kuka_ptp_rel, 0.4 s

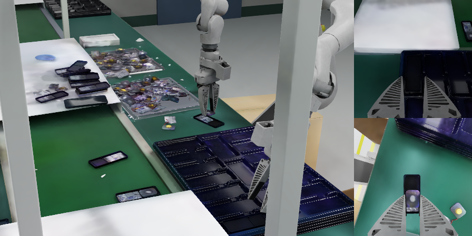R joints 33 -13 -121 -115 70 -58 18, 344 6 49, 0 1 -100, 94 33 0, 35. L joints 5 77 73 -50 -50 49 -44, 512 695 95, 38 0 -93, 1 -100 0, 55. Camera 1126 1698 837, -33 -85 -40, -93 36 0

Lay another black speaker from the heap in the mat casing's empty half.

R: PTP_REL {A1 -0.44, A2 1.25, A3 0.44, A4 0.79, A5 0.34, A6 -0.26, A7 -0.15}
R: GRIP(23.7)
L: PTP_REL {A1 0.61, A2 -1.57, A3 0.31, A4 2.66, A5 0.06, A6 -1.63, A7 -0.30}
L: GRIP(54.6)
